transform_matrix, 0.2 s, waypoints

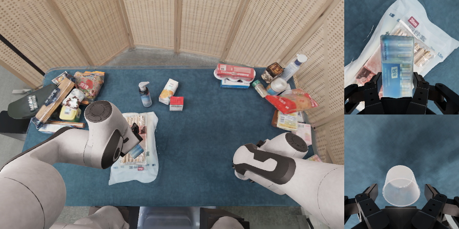R 250 -312 37, -21 15 -97, -58 -81 0, 80. L 330 192 125, 0 0 -100, -74 67 0, 52. Camera 162 -15 888, 37 4 -93, 8 -100 -1
right matrix: 0.785 -0.584 -0.208 0.250 -0.563 -0.812 0.153 -0.312 -0.258 -0.003 -0.966 0.037; gripper: 0.080
left matrix: -0.673 -0.740 -0.004 0.330 -0.740 0.673 -0.001 0.192 0.003 0.003 -1.000 0.125; gripper: 0.052

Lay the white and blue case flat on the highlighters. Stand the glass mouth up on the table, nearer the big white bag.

right matrix: 0.785 -0.583 -0.207 0.250 -0.563 -0.812 0.153 -0.312 -0.258 -0.003 -0.966 0.058
left matrix: -0.673 -0.740 -0.004 0.330 -0.740 0.673 -0.001 0.192 0.004 0.003 -1.000 0.125; gripper: 0.012
